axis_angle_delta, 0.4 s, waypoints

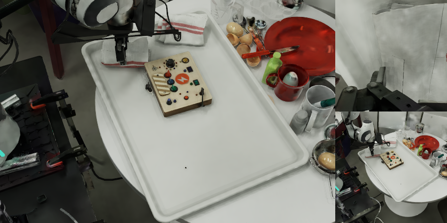R 431 173 34, 3 2 -100, -41 -91 -3, 84. Camera 201 -725 1060, 22 52 -83, 92 -39 0

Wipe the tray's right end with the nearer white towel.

position: 0.5 0.1 -1.7; rotation: 0.40 0.47 0.79 1.6; gripper: 7.9
